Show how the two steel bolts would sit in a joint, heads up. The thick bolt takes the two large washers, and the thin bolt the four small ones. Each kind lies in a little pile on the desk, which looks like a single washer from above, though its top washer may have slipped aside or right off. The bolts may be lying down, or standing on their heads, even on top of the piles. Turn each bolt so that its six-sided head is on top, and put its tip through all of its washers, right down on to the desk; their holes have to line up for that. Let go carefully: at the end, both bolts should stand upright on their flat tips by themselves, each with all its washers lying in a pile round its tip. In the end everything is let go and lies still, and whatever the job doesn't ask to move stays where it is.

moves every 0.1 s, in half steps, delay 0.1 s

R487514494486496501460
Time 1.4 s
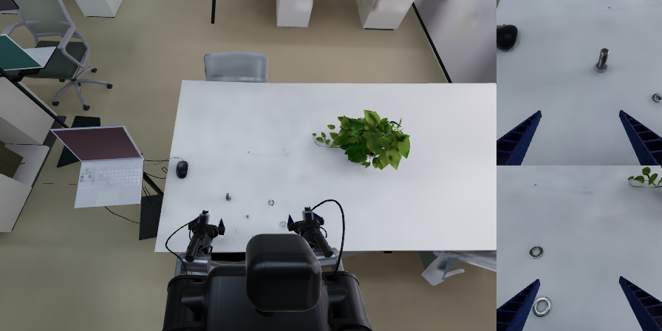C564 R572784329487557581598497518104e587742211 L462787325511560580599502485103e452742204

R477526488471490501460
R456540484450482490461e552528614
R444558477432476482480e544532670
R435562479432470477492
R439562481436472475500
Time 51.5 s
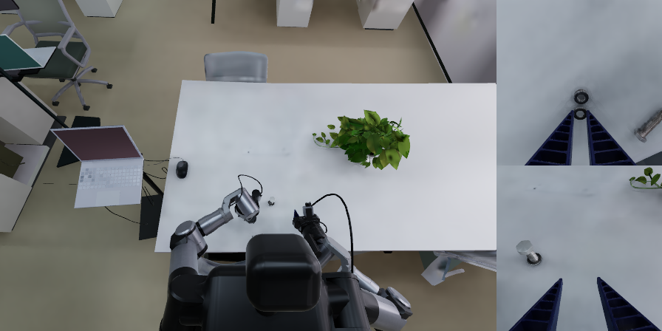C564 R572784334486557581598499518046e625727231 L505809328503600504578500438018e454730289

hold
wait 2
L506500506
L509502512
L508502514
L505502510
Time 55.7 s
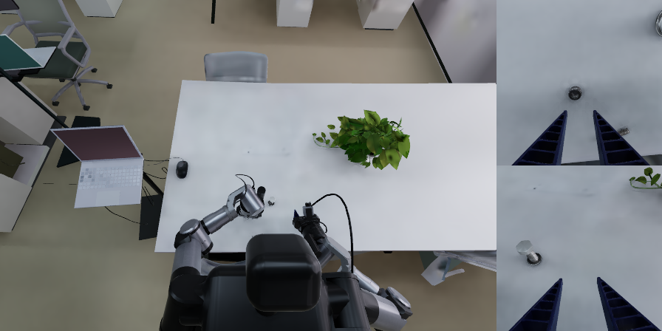C564 R572784334486557581598499518046e625727231 L509803328500600503600501494036e458730289

L515500472497412498500e497508493
L509500477498412499500
L511502474497414498500
L515502472496414495500
L519500469495414492500e493520477
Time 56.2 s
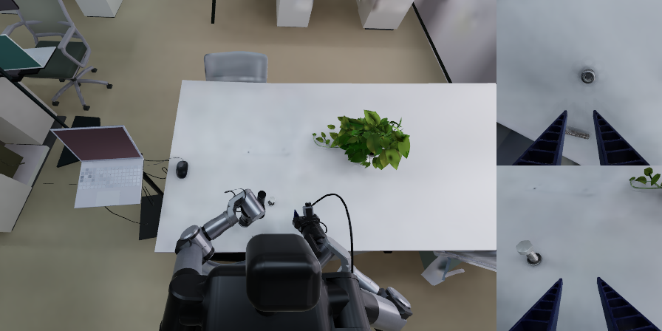C564 R572784334486557581598499518046e625727231 L512804321499600501570500572036e458735284

L522500460492416483500e473524464
L520502456492420474500
L521502450495418466500
L524500449499420464500
L521500459502440471500e458528411
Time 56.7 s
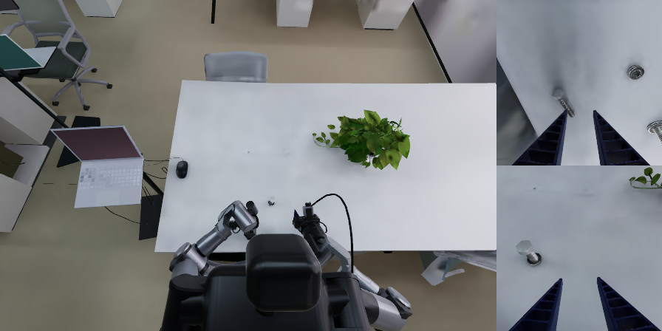C564 R572784334486557581598499518046e625727231 L517804311521598502496499600036e452744269

L513500471504460479500e464514436
L505500484502482492500
L505500489
hold
L506500499
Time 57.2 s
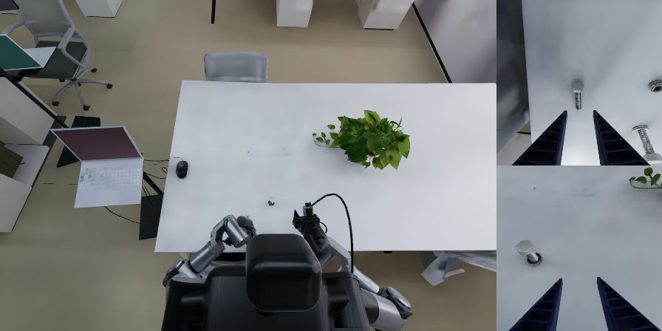C564 R572784334486557581598499518046e625727231 L519804306531595510470500595036e447748256

L506500499
L503500499
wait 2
L498512499
L497522498500498500500
L494526494
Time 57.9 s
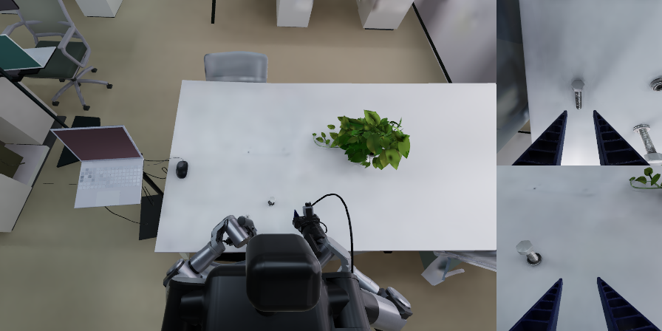C564 R572784334486557581598499518046e625727231 L520805306531594510470499595036e447748256

L496522495
L497516498
L497514498e488496504
L497514498e487496506
L496514500
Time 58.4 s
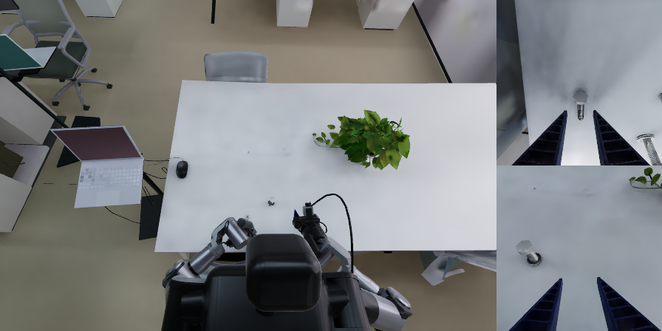C564 R572784334486557581598499518046e625727231 L520809305531594510470500595036e446748255

L497514501
L497512501
L497506498500498500464
L498502499500498500464
L498502499500500500478
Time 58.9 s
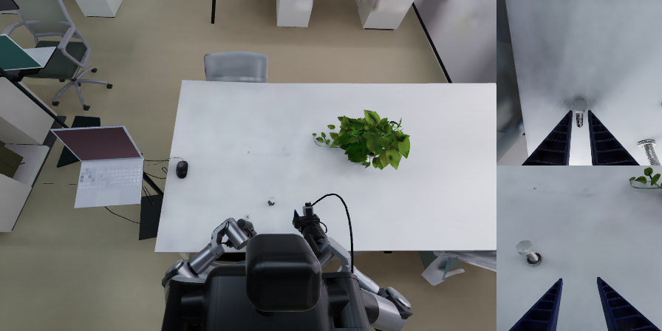C564 R572784334486557581598499518046e625727231 L519812305531594511469500595015e446748255

L498500499500500500492
L498500499500500500492
L498500499500500500492
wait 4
L500482500
L500464500
L501444506499512502492
L499432509500524504492
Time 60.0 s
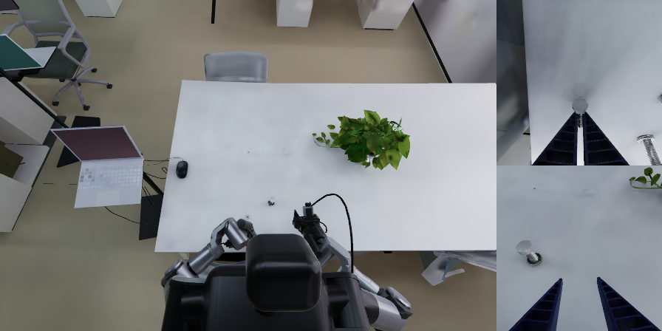C564 R572784334486557581598499518046e625727231 L519807304531595509471501596008e445747257

L498454518503550511492
L497482517502572515492
L492496516503578518492
L492500516505580519492
L492500516507580519492e523446582
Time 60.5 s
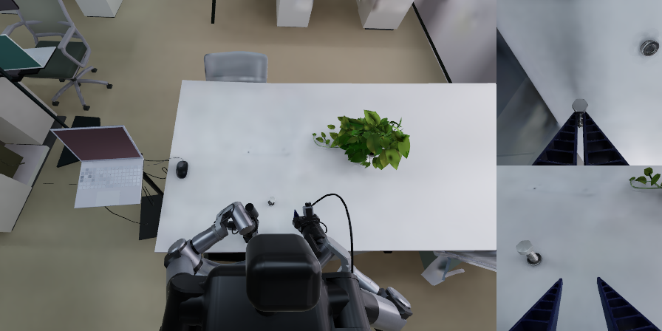C564 R572784334486557581598499518046e625727231 L518800306520598495528500596008e448739275

L495500516510582518492e525444574
L490500520516582517492
L495500516515582514492
L497500512515582509492
L497498512518582509492
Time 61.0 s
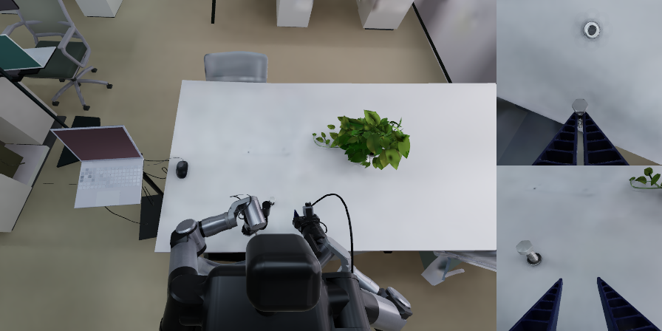C564 R572784334486557581598499518046e625727231 L517800309502600497588499548008e453728290

L496498514522580506492e496466526
L501498514522580502492e485468521
L496498518536574499492
L498496518550564491492
L499498506555560482492
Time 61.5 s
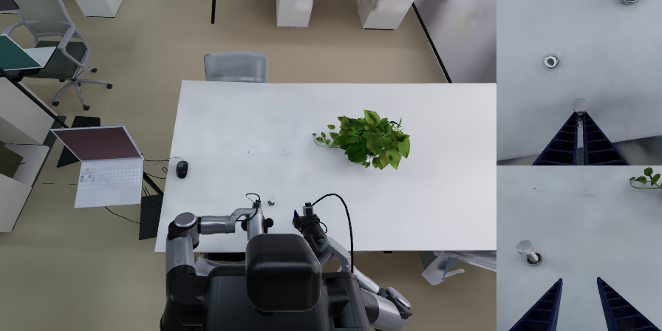C564 R572784334486557581598499518046e625727231 L516799315506597524597500478008e448722293

L499500502557558476492
L497502498552556469492
L497502498548554464492e384504410
L490506501543552461492e400508399
L497502512536540461492
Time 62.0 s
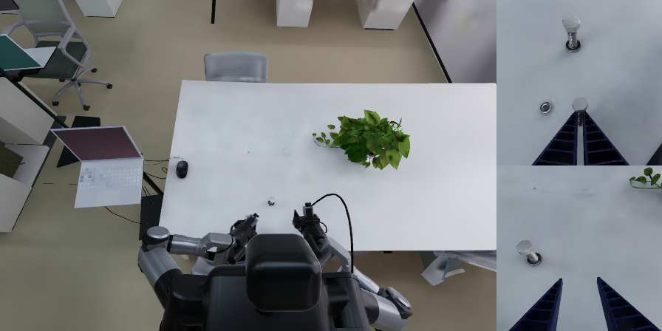C564 R572784334486557581598499518046e625727231 L517797318553565554572499431009e423723278

L483510508525530475492
L478518501515522483492
L483510508514520481492
L489506510507508488492
L478510512
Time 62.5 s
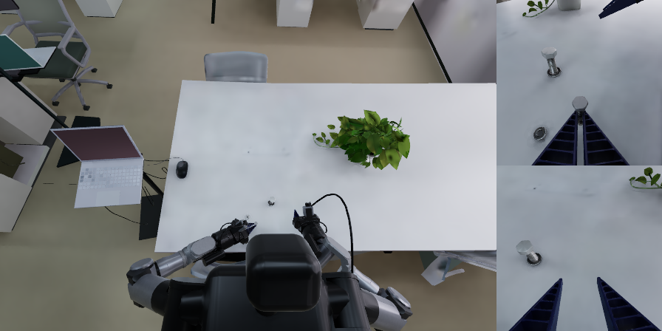C564 R572784334486557581598499518046e625727231 L517797319579539546550500414009e416732253

L496502507
hold
hold
hold
L486502522
L477502538
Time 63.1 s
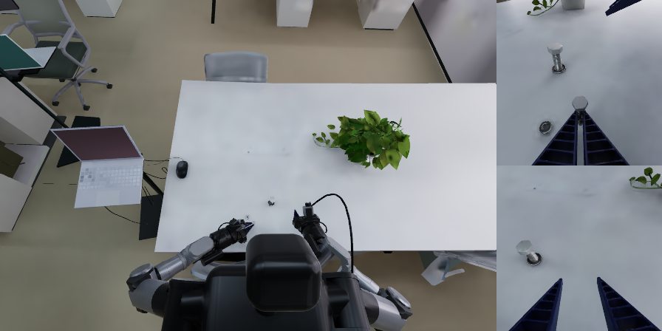C564 R572784334486557581598499518046e625727231 L515798320579539547551500414009e417734250

L473502540
L481502531
L485500528
L488500523
L491500518
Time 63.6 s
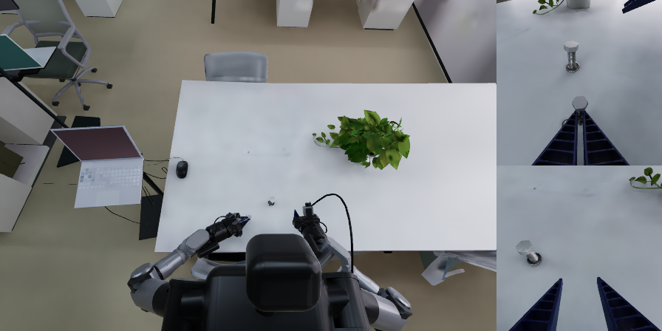C564 R572784334486557581598499518046e625727231 L510799327579539547551500414009e419735251

L492498516
L493498515
L493498515
L494498513
L496502510
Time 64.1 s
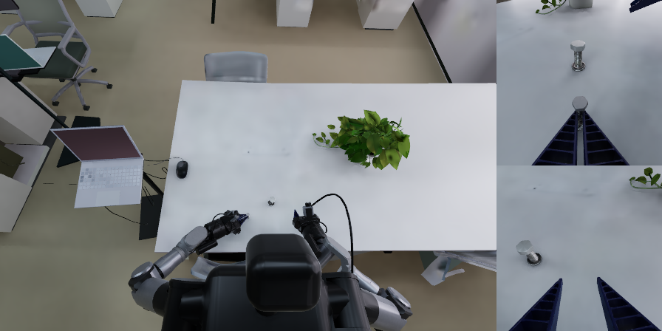C564 R572784334486557581598499518046e625727231 L508799330579539547552500414009e419735251

L500504504
hold
hold
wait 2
L500502500
L500504500
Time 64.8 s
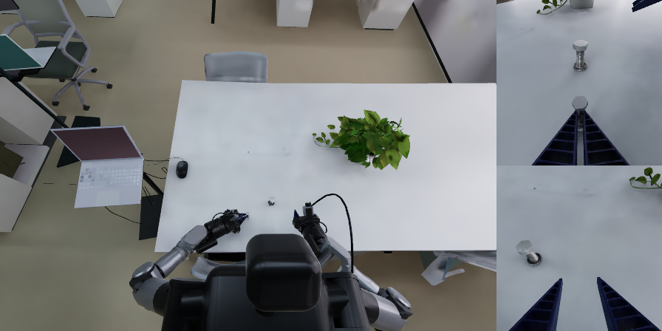C564 R572784334486557581598499518046e625727231 L508800331579539548552500414009e420736252

L500506500
L500508500
L499508502
L499506502
L500506500
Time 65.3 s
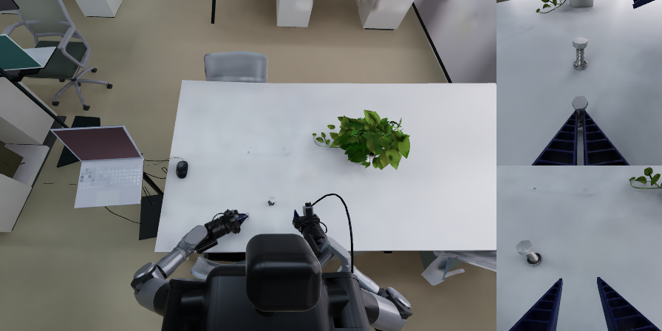C564 R572784334486557581598499518046e625727231 L508801331579539547552500414009e421737251

L500508500
L500504500
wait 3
L500502500
L500506500
L500508500
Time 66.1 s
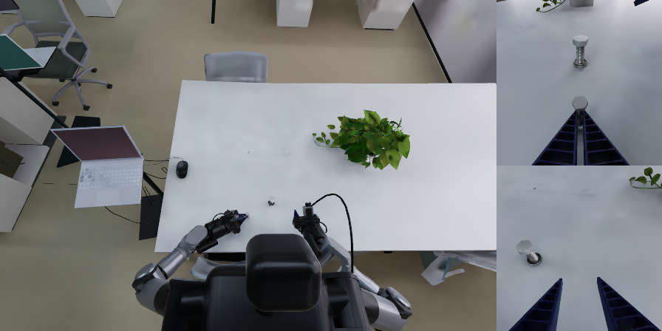C564 R572784334486557581598499518046e625727231 L508803331579539548552500414009e422738251

L500508500
L500506500
L498506499
L497504498
L497504498
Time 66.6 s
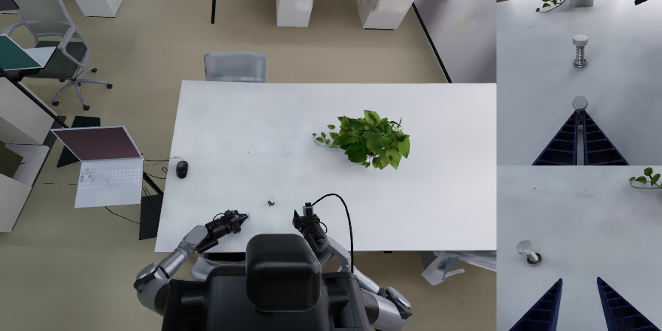C564 R572784334486557581598499518046e625727231 L508803332579538548552500414009e423738251

L497504498
L497504498
L498504499
L498504499
L498504499
L498504499
L498504499
L498504499
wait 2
L498502499
hold
L498502499499500502534
L498502499499500502534
L503494502500502500525
L504492505501500498507
L503494502
L502496501
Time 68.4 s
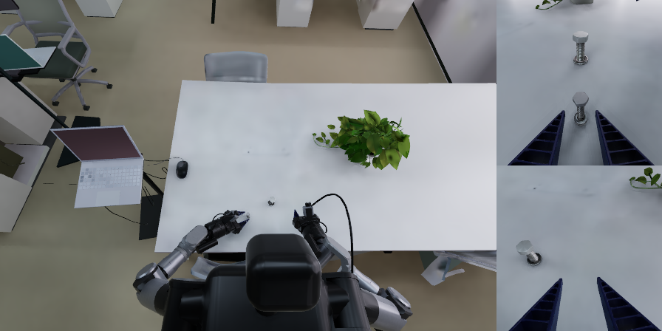C564 R572784334486557581598499518046e625727231 L508804331579540547552500414042e422738251

L502496501
L488486493
L474474484
L473442486
L483410490
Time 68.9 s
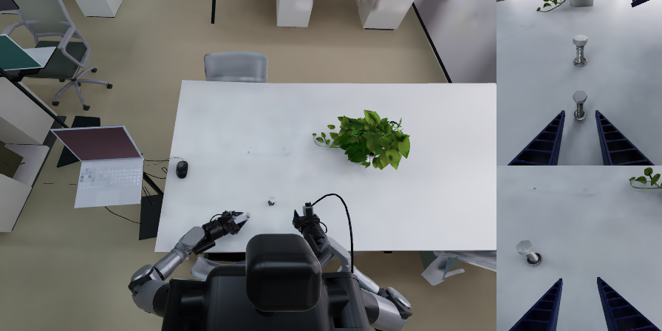C564 R572784334486557581598499518046e625727231 L504799330579539548552499415042e419735250

L497438493
L506482494
L502502497
hold
L476496501498486503500
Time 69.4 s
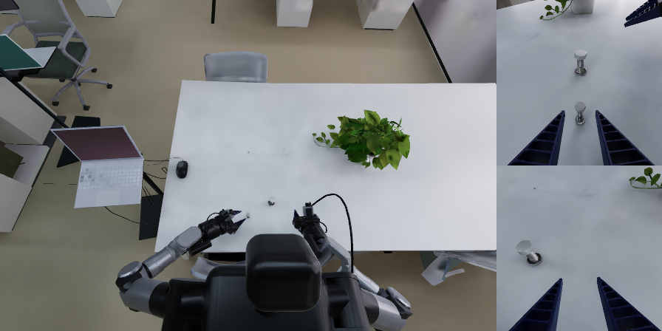C564 R572784334486557581598499518046e625727231 L503790328579539548552500415042e410726252

L451494503496470507500
L426488499491454511500
L442490495493464507500
L423490492491454511500
L383486499484428511500
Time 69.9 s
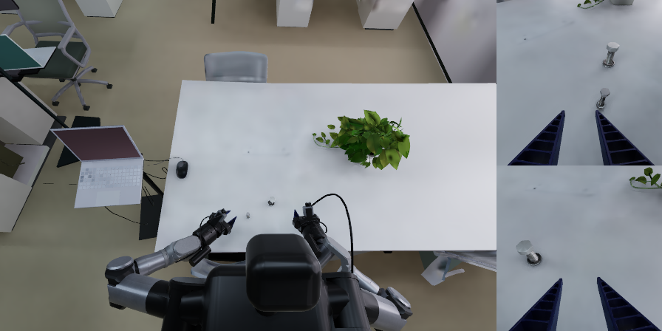C564 R572784334486557581598499518046e625727231 L487788330556547568577500437042e403715254

L374482495479422511500
L409484496485442505500e496500483
L441486497490462501500e499506483
L469494497496480500500
L496494502
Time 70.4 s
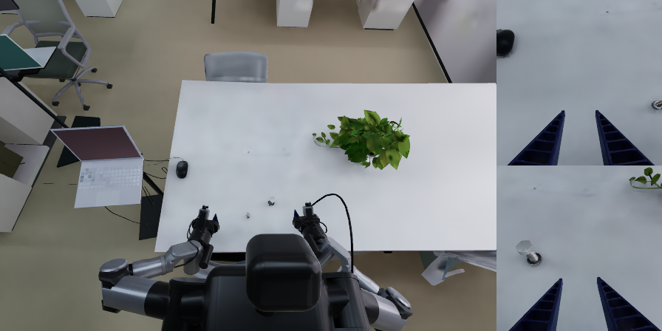C564 R572784334486557581598499518046e625727231 L462785330512560579599500484042e401711252

hold
hold
hold
hold
hold
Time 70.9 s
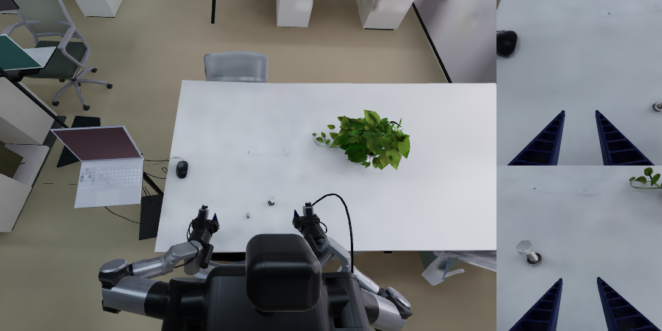C564 R572784334486557581598499518046e625727231 L462785330512559580599500485042e401711251

hold
hold
hold
hold
hold
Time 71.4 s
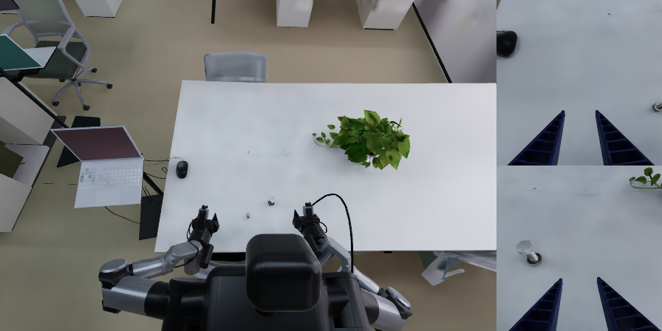C564 R572784334486557581598499518046e625727231 L462785330512559580599500485042e401711251

hold
hold
hold
hold
hold
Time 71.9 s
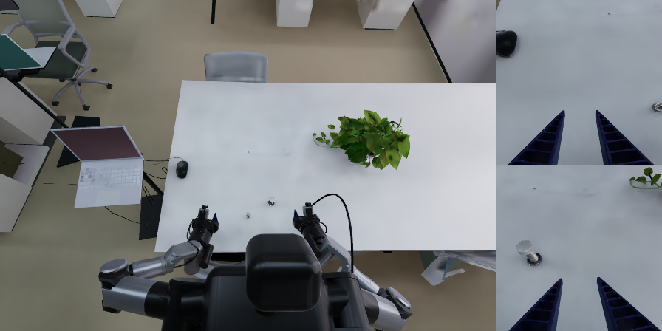C564 R572784334486557581598499518046e625727231 L462785330512559580599500485042e401711251

done
